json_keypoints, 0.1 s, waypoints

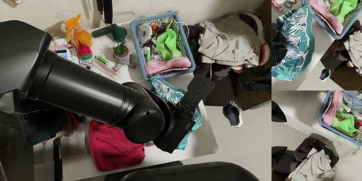R 331 -376 203, 45 21 -87, 43 -90 0, 50. L 269 -127 188, 30 -30 -90, -74 -67 -3, 9. Camera 157 29 820, 30 -6 -95, -18 -98 0
{"right": {"points": [277.4, -401.3, 307.2, 316.5, -344.5, 203.0, 346.4, -407.6, 203.2]}, "left": {"points": [232.3, -91.4, 296.4, 258.0, -137.2, 187.5, 279.7, -117.5, 188.3]}}

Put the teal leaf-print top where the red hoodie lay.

{"right": {"points": [278.1, -401.3, 307.5, 316.2, -344.2, 203.0, 346.3, -407.6, 202.8]}, "left": {"points": [213.5, -120.2, 260.9, 240.2, -164.3, 152.1, 255.0, -150.9, 152.1]}}
